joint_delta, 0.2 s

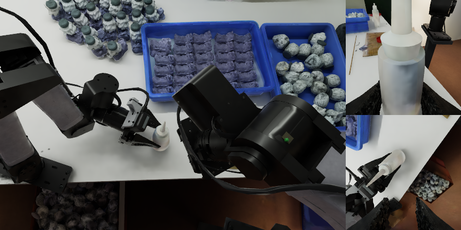R joints 63 83 87 -78 0 109, 131 -43 226, 12 25 -96, -70 -66 -26, 35. L joints -33 105 16 64 58 21, 170 26 63, -6 -97 -22, -100 5 3, 45. Camera -3 -3 700, 36 2 -93, 30 -95 9

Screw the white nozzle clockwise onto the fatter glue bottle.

R495391423565502468508 L466507515518453475455
